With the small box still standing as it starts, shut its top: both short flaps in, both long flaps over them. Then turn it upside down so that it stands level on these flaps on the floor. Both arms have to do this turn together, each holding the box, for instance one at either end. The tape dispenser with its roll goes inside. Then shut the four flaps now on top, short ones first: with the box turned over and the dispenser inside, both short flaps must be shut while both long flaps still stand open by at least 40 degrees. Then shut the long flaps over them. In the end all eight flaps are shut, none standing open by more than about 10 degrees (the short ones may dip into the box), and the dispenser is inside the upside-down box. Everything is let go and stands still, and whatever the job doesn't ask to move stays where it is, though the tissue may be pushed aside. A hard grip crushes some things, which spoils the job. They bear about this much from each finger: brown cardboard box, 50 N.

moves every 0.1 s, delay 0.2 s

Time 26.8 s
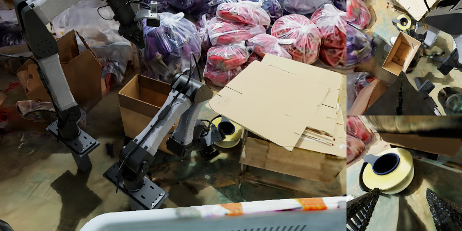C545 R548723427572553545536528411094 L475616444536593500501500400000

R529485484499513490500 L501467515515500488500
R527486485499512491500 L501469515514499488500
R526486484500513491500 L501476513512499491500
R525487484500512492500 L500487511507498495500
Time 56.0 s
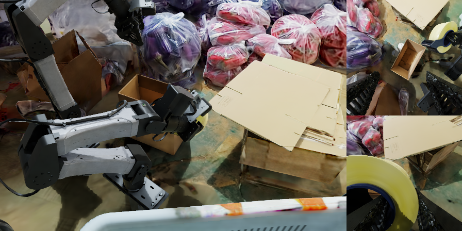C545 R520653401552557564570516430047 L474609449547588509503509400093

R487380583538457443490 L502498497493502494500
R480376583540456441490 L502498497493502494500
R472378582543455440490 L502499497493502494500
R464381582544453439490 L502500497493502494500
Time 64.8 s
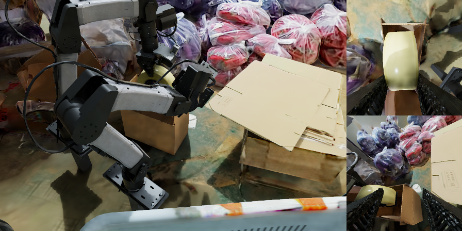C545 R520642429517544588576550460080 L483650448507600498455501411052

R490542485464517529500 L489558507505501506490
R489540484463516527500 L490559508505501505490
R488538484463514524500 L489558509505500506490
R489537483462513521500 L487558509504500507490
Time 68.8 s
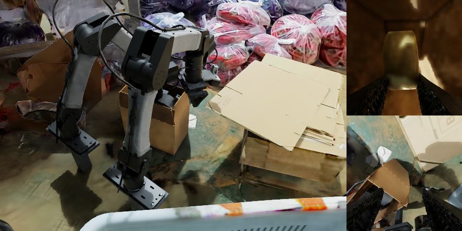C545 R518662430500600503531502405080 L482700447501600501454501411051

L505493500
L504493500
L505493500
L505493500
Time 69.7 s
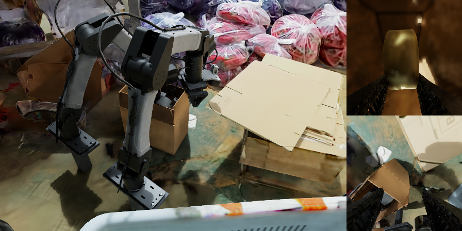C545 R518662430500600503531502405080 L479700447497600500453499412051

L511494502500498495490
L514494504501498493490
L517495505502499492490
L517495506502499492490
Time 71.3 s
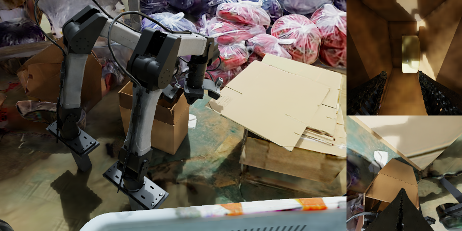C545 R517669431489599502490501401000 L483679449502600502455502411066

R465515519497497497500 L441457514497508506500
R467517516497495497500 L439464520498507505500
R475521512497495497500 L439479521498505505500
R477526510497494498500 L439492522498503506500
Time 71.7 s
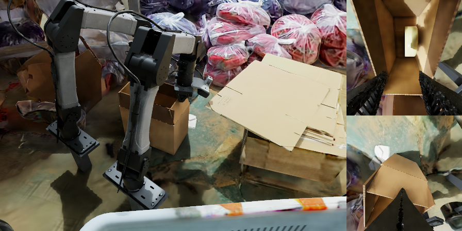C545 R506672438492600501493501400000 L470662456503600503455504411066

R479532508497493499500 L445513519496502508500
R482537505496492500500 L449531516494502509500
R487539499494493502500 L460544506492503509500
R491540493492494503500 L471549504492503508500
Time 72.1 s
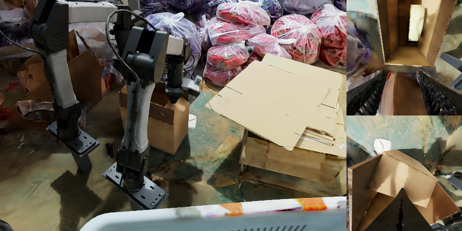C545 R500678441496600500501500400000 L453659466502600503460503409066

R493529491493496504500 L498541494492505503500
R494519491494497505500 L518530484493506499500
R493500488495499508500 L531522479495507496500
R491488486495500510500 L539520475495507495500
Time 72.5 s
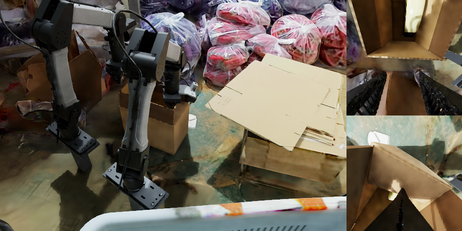C545 R498686441495600497503497400000 L449668467500600498460498408066

R492470487497501511500 L536528476495505497500
R491453488499502513500 L533535478494503498500
R498444494503501510500 L527546479493501500500
R505440500506500506500 L521553481493500502500
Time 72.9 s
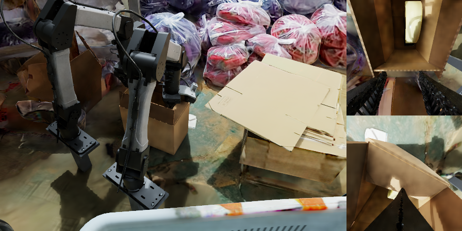C545 R497683439489599494502494400000 L460669463505600498454501411066

R507447503506497504500 L508556482493499506500
R507456503505495503500 L498556482494498509500
R507465504503494502500 L493545483495498510500
R507469505503493501500 L491533484495498509500
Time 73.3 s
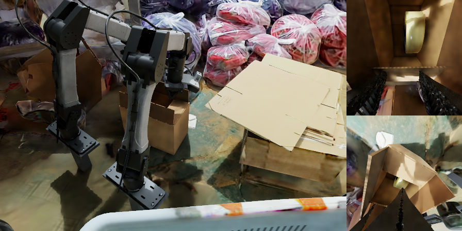C545 R500669443488599502502502400000 L466680460506600495455498411066

R508473508503493500500 L487513483494497510500
R508479509502493499500 L484499481493495511500
R509486510500493499500 L485481483494491509500
R509492510499493499500 L488464486497487507500
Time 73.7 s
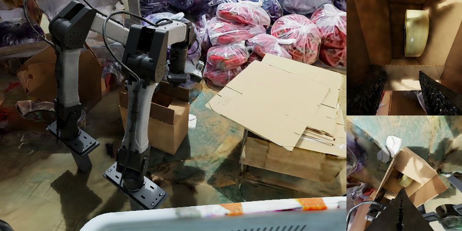C545 R502661447490599508508509401000 L466683459504600494459496409066

R509499511497492498500 L493453491500479503500
R508501510497492498500 L495450491501471500500
R507501512497492497500 L494459485499464500500
R506501512498492496500 L492468481496458501500
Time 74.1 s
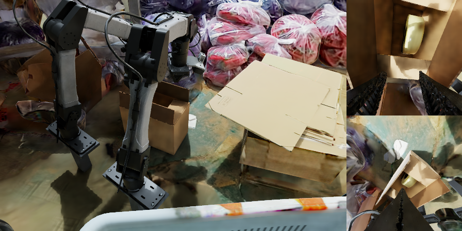C545 R505658453493599510514511402000 L466668459507600498481499402066

R503502513498492496500 L492478475494455502500
R500504513497491496500 L493484471492454503500
R499505514497492496500 L494490466492454504500
R499506513497492496500 L492496463490454505500
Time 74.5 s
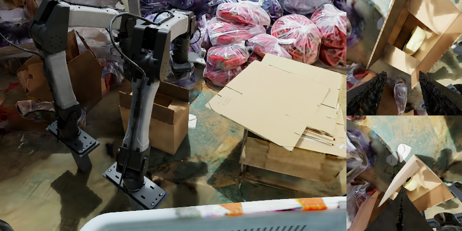C545 R506658458496599511519512402000 L465660455510599500518498402066

R499507512497492497500 L489504460490456507500
R499507512497493497500 L486511457488457508500
R498507512498493497500 L485515456489462510500
R497508511497494497500 L486516457490466510500
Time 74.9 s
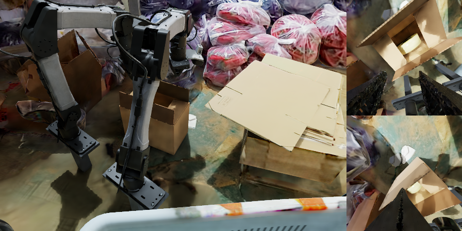C545 R505660464499599512525511404000 L464657446510599499557493418066

R496508510498495498500 L486516459492477510500
R497508511498496498500 L486516460494486509500
R499507506498497499500 L487513471496493508500
R502504504498497499500 L489510482497496507500
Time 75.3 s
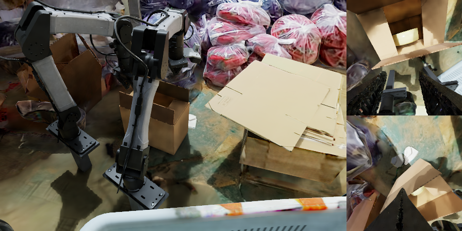C545 R503661467501599511529511405000 L463659435507600494576491436066

R502503501498498500500 L490509491498497506500
R503502501 L490509492498499506500
R502503499498498500500 L490509492498500506500
R502504499498498500500 L490509492498501505500
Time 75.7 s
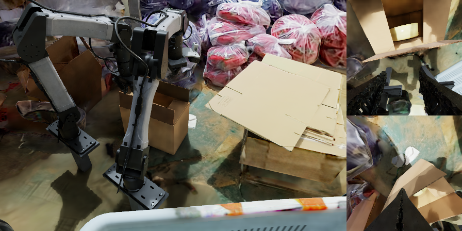C545 R503662468501599512529511405000 L462659433506600494579491440066

R502504498497498500500 L491508493498502505500
R502503498 L493505496499501504500
R502501498 L496502498
R501500497 L497502500
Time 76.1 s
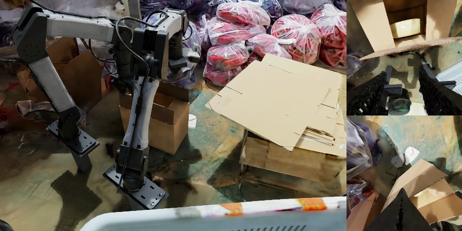C545 R503663469501599510531510405000 L461661431503600492579493439066

L498502500
L498502501
hold
hold
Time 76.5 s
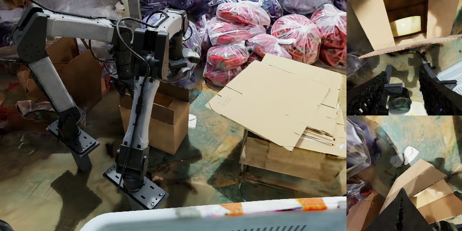C545 R503663468501600509532508406000 L460661430502600491579493439066

R502509505502501501500 L501510501499498501460
R504519509503502502500 L502519501499495501460
R502529505501502503500 L505527504499494501460
R500537499498502505500 L511530510501494498473
R493531487496502507500 L520522525505493493484
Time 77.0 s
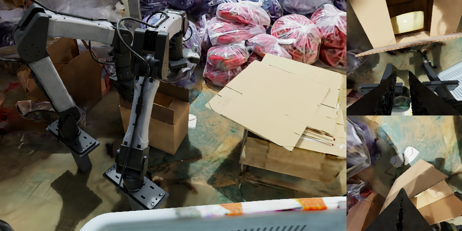C545 R503665469501600509532509406000 L458666429498599489581495441017

R488520477496503508500 L526514537509492489500
R484511472497502508500 L530508546511491488500
R483498474500502508500 L530508548511491488500
R485495478503503507500 L529512546511492489500
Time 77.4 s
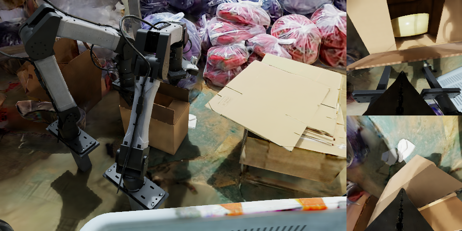C545 R500677460495600498531499405000 L461672434502600491584494446000

R485500477502503507500 L530514546511492488500
R485512476499502507500 L528519543511493490500
R486522477497502507500 L526525540510494491500
R489527481496502507500 L519530530508496495500
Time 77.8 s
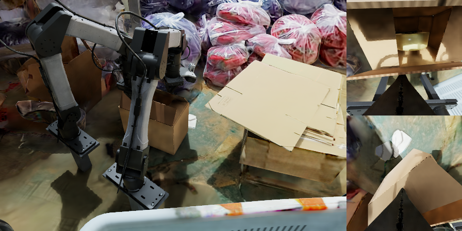C545 R497678454492600499531501405000 L465677441506600495587492451000

R491530484496502506500 L511534520505497497500
R493521488497502506500 L508525515504498498500
R493516488497502505500 L506515512503498498500
R493506485497502504500 L502502510503499499500
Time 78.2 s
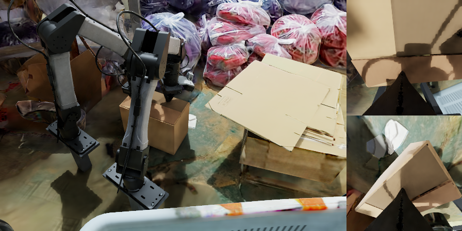C545 R496684451490599497530500405000 L467684445507600498588493452000

R493496483497502503500 L499493508
R495483476497501503500 L494480509504499500500
R497470469496501502500 L489468511505499500500
R501456463497501501500 L483454514507498499500
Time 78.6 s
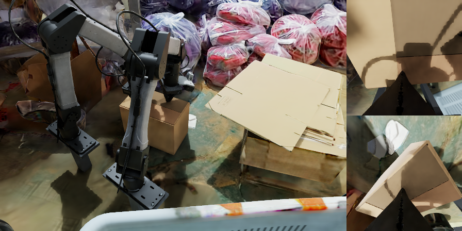C545 R496684450490599497530500405000 L467684445506600498588494452000

R507446463498501499500 L482445518508498498500
R510443461500501498500 L481442520509498498500
R511445458499501498500 L479444519509499498500
R510450459500502498500 L480447518510499497500
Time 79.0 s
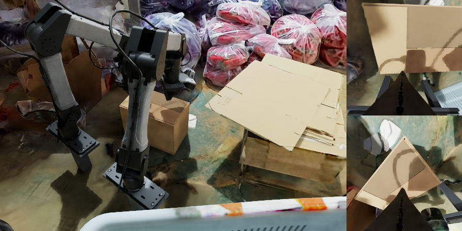C545 R498671442491600496529499404000 L461671448507600503589495455000

R510453462501502497500 L482448519510498496500
R505468472 L490461517509499496500
R501482480 L496474514507500497500
R498492487 L499486510505501499500
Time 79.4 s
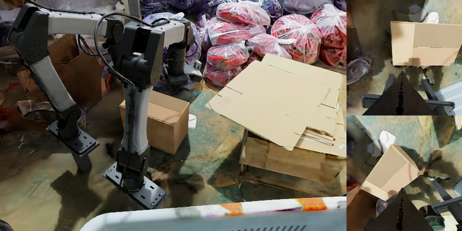C545 R502657434494600499527501404000 L455658451509599510591496458000

R498496491 L501488510504501498500
R498496492 L502488511505500498500
R499496492 L503488512505500497500
R499496493 L503489511505500497500
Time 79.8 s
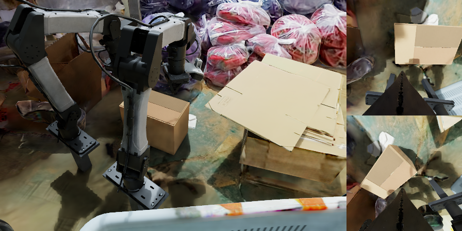C545 R502656433494600498528500404000 L454657451508599509590497457000

R500496495 L502492508504500498500
R500496498 L502495504503500498500
L502497503
L502498502
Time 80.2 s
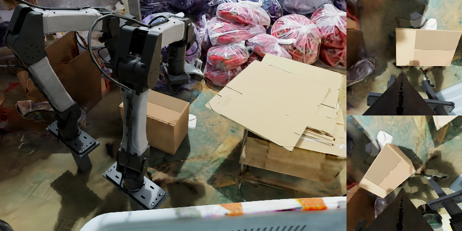C545 R501655431494600498527500404000 L455655453509599512590497457000

L502499501
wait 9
R500500500500500500540 L501501501500500500540
R500500500500500500540 L501500500500500500540
R500501500500500500540 L500501500500500500540
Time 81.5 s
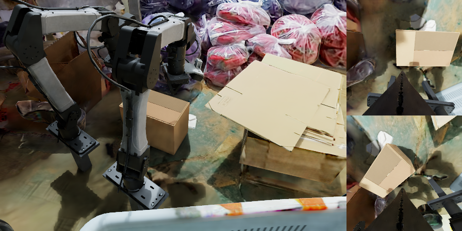C545 R501655431494600498527500404015 L455654453510599513590496457015

R500500500500500500540 L500501500500500500540
R500500500500500500540 L500501500500500500540
R500500501501500500528 L500501499500500500528
R500500501500500500512 L499501499499500500512
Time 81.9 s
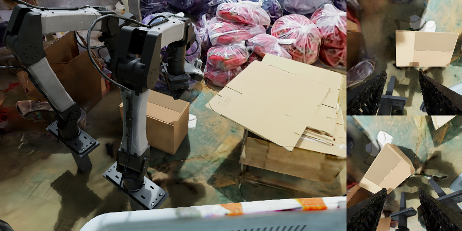C545 R501655431494600498527500404082 L455654454511598514590496457082

L499501499499500501505
hold
hold
hold
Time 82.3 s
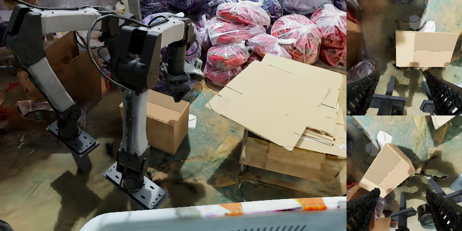C545 R501655430494600498527500404094 L455654454511598514590496457093

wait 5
L499501499
L499502499
L499502499
L499502499
L499502499
hold
hold
hold
hold
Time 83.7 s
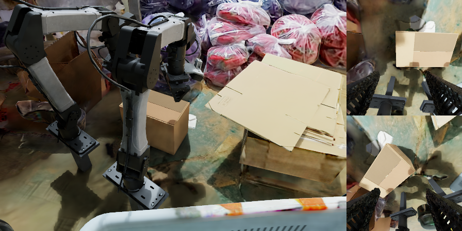C545 R501655431494600498527500404094 L455654454511598514590496457093

hold
hold
hold
hold
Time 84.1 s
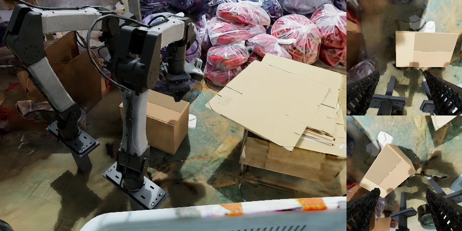C545 R501655431494600498527500404094 L455654454511598514590496457093

hold
hold
hold
hold
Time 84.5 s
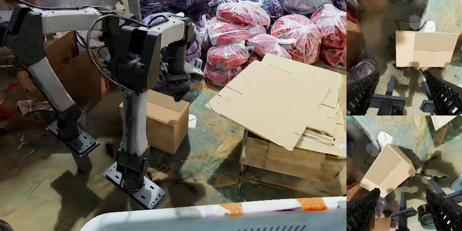C545 R501655431494600498527500404094 L455654454511599514590496457093

hold
hold
hold
hold
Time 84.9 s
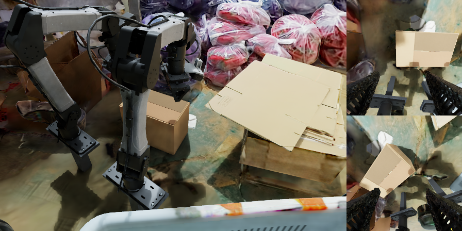C545 R501655431494600498527500404094 L455654454511599514590496457093

done
